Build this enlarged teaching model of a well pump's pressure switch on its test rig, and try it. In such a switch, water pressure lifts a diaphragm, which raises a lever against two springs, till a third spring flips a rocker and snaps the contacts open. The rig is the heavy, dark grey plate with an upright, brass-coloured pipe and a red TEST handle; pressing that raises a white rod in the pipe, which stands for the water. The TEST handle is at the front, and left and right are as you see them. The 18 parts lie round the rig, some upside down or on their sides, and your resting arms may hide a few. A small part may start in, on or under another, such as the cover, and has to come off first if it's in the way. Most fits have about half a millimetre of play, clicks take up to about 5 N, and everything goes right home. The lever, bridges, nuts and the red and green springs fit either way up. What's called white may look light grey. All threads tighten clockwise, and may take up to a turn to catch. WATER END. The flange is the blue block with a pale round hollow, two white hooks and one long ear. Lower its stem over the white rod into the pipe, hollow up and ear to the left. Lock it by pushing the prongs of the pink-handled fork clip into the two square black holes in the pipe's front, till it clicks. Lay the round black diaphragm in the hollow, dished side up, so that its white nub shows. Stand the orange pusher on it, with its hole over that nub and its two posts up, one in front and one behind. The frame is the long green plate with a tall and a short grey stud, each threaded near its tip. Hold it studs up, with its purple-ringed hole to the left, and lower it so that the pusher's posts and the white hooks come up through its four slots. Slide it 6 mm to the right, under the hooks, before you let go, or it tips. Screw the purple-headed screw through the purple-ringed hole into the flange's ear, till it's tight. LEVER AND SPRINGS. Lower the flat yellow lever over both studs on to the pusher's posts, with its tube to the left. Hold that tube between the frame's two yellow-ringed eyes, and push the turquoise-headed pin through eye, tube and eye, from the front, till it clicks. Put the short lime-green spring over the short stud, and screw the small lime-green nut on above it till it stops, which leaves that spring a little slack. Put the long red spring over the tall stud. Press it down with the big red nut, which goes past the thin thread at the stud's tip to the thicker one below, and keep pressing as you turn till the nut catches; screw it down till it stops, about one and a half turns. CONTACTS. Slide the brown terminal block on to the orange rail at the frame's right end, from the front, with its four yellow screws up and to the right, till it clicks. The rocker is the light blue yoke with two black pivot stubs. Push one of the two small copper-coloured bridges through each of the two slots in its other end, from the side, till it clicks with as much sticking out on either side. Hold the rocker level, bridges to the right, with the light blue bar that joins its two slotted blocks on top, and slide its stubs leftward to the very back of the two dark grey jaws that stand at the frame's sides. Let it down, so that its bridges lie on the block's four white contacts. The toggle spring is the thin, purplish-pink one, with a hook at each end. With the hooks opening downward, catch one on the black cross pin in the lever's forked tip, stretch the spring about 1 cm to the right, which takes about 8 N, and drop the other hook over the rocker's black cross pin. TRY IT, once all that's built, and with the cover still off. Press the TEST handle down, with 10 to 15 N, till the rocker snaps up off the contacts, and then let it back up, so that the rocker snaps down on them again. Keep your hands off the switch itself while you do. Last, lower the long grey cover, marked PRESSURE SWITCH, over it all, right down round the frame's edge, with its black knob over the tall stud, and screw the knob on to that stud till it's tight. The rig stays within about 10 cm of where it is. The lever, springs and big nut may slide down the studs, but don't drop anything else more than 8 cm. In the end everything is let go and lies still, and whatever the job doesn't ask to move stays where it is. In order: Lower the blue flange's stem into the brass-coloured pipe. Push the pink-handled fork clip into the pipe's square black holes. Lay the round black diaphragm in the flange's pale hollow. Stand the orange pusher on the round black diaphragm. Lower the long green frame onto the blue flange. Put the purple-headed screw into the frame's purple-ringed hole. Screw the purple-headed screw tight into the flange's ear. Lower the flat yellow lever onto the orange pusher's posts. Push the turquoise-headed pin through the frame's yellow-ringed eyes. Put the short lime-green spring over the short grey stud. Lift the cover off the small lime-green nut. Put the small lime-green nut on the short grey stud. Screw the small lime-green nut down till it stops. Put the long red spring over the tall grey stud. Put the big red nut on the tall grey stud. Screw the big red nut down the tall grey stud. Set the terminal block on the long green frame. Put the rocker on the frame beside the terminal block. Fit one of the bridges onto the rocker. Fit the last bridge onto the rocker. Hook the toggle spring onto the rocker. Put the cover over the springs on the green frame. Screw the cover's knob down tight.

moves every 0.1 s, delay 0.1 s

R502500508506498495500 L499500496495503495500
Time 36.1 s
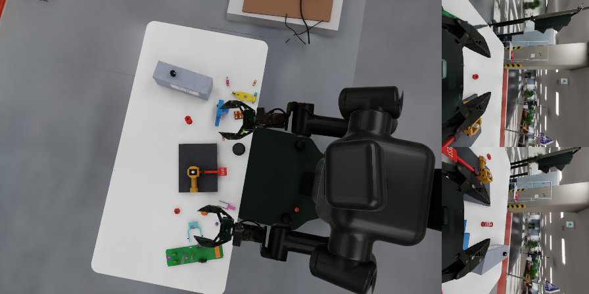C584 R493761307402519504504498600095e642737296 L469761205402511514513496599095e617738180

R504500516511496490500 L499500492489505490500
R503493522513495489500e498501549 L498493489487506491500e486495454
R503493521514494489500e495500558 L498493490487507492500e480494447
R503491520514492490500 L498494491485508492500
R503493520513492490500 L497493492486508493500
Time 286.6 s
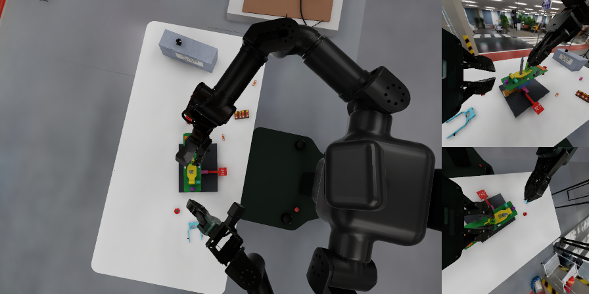C584 R472761263474587457415501553018e541669343 L471758226444565552558575469018e555697124

R501500500500500500508
hold
hold
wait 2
R500499501500492500500
R500499501500485500500
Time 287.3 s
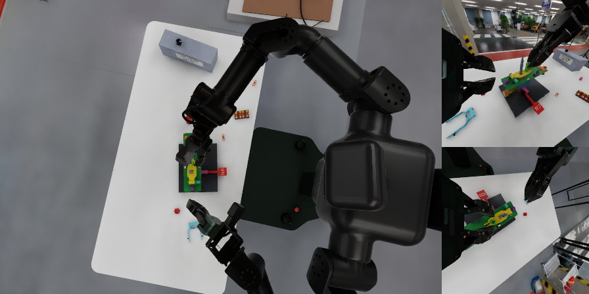C584 R472761263474587457415501553027e541669343 L471758226444565552558575469018e555697124

R498500503501483501500
R499501501501483501500
R498502502501484500500
R498502502501483500500
R498502502501483500500
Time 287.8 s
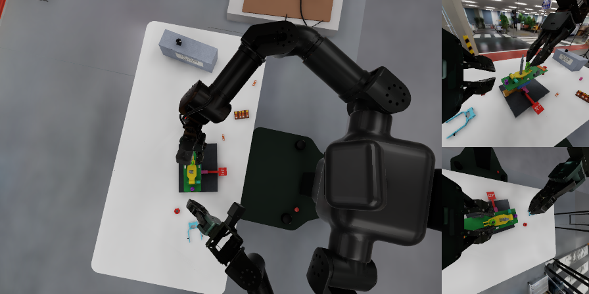C584 R472760263490586451402501521027e540668341 L471758226444565552558575469018e555697124

R498501502501484500500
R498502502500484500500
R498503502500483500500
R498504503501483500500
R498502502501483501500
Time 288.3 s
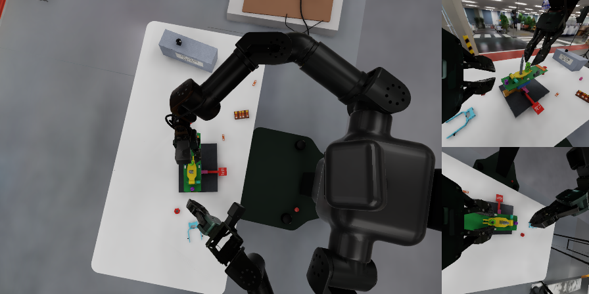C584 R472760263506586450401501488027e537670335 L471758226444565552558575469018e555697124

R498502502501484500500
R498503502501484500500
R497503501501483501500
R498502501500483500500
R497501500500491500500
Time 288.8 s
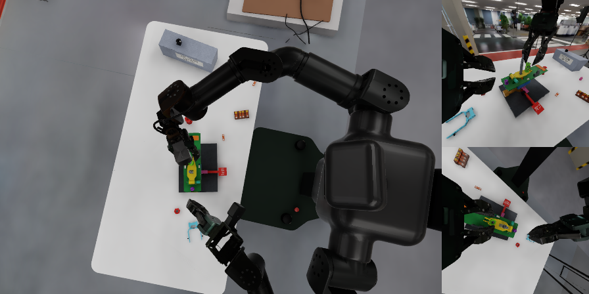C584 R473760264520587454408501460027e533675327 L471758226444565552558575469018e555697124

R496502501
hold
hold
hold
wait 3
R500500500500500500474
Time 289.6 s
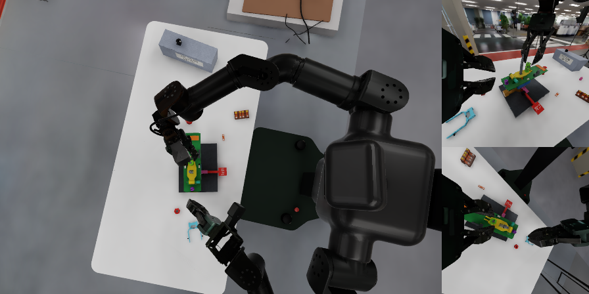C584 R472760264524587456412501453027e532678322 L471758226444565552558575469018e555697124

R501500500500500500474
R501500500500500500482
R500500500500500500482
R500500500500500500482
R500500500500508500490
R500500500500515500490
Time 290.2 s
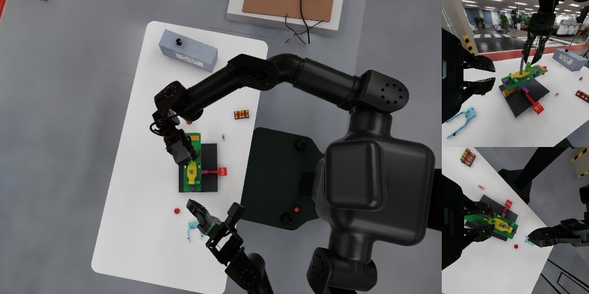C584 R471760264523587455411500455019e532677323 L471758226444565552558575469018e555697124

R503501500500516500490
R503501500500517500490
R503500500500517500490
R503500500500516500490
R503500500500516500490
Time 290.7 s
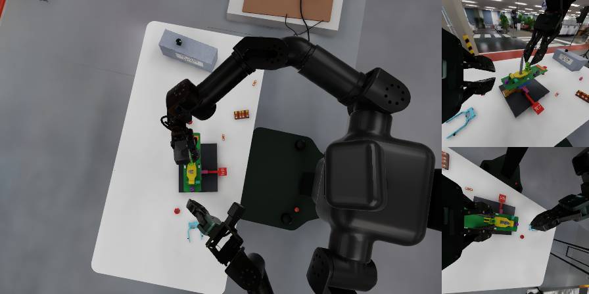C584 R471760264507586450401500486019e536671334 L471758226444565552558575469018e555697124

R502500500500517500490
R502500499500517500490
R502500499500516500490
R502500499500516500490
R502500499500517499490
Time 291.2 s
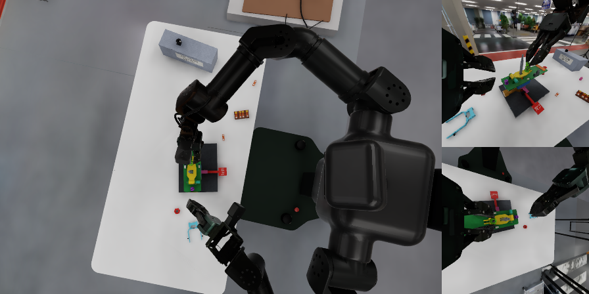C584 R471760264491586451402500518019e539668340 L471758226444565552558575469018e555697124

R502500499500517499490
R502500499500517500490
R502501499500516500490
R502500499500516500490
R502500499500509500490
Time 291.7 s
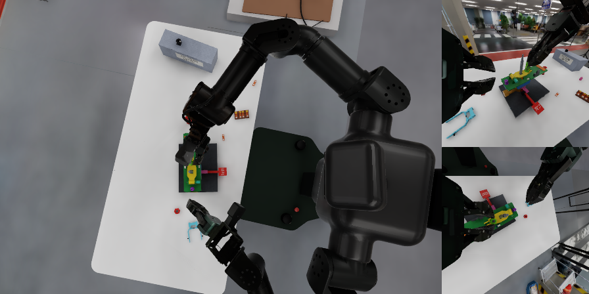C584 R471761264476587457413500549019e541669343 L471758226444565552558575469018e555697124

R502500499
hold
hold
R501500499499500500514
R501500499499500500509
R500501500500500500507
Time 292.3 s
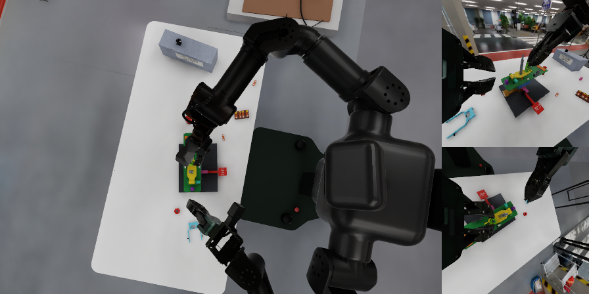C584 R472761264474587457415500553020e541670343 L471758226444565552558575469018e555697124

R499500501
hold
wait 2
R500499500500493500500
R500499500500485500500
R499501502500483500500
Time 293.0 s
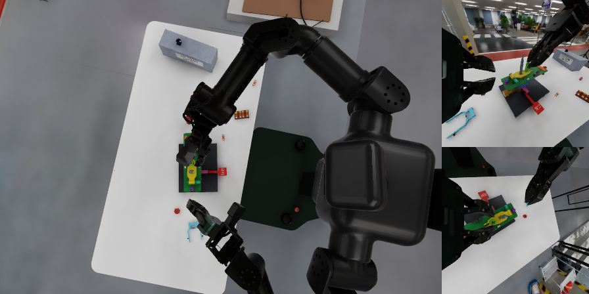C584 R472760263477586455411501546027e541670343 L471758226444565552558575469018e555697124

R499502503501483500500
R499502503501483500500
R499502502501483500500
R499503503501484500500
R499502502500484500500
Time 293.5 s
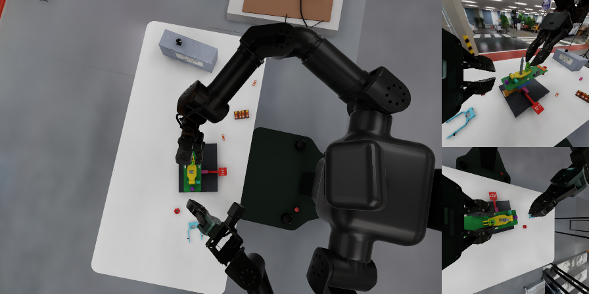C584 R472760263493586450401501514027e539668340 L471758226444565552558575469018e555697124

R499502503500484500500
R499504503501484500500
R499503502501483500500
R499503501501483500500
R498503502501484500500
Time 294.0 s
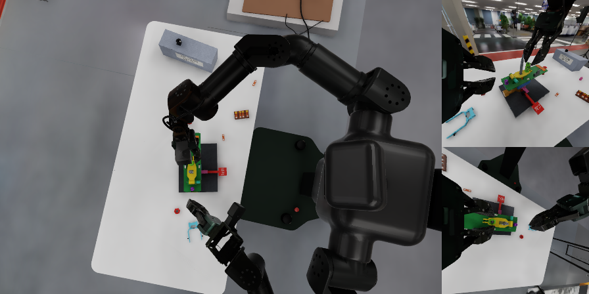C584 R472760263509586451402500482027e536671334 L471758226444565552558575469018e555697124

R499503502500484500500
R499503502500484500500
R498503502500484500500
R497502500500491500500
R497502501
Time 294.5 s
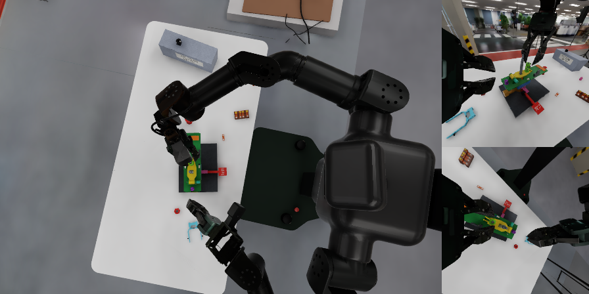C584 R472760264524586456411500454027e532677324 L471758226444565552558575469018e555697124

hold
hold
hold
R501501499500500500473
R501501499500500500473
